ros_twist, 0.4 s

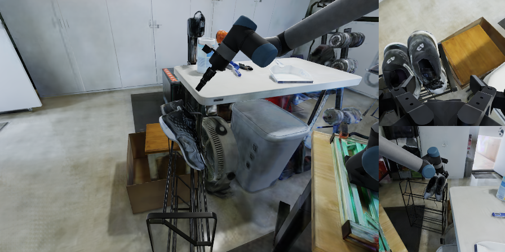R 667 -11 91, 48 22 -85, 24 -96 -12, 85. Camera 343 667 382, 40 -73 -56, -87 -50 2

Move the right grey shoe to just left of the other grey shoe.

twist: {linear: {x: 0.037, y: 0.030, z: -0.077}, angular: {x: -0.08, y: -0.24, z: 0.27}}
gripper: {position: 0.085}
